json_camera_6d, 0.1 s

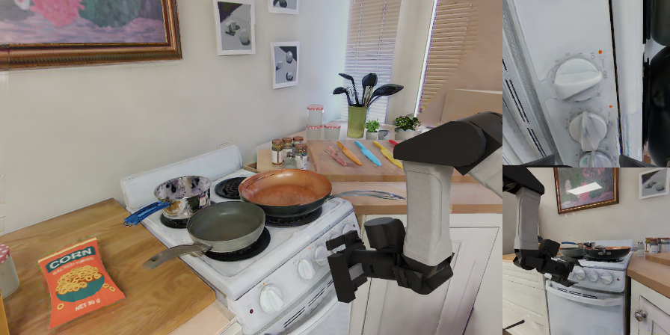R 224 226 742, -56 20 80, -23 -97 8, 74. Camera 438, -7 -94 -34
{"arm": {"position": [0.224, 0.226, 0.742], "rotation": [-0.795, 0.136, -0.590, -0.228, -0.970, 0.084], "gripper": 0.074}}

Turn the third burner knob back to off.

{"arm": {"position": [0.210, 0.229, 0.743], "rotation": [-0.748, 0.222, -0.625, -0.295, -0.956, 0.013], "gripper": 0.074}}
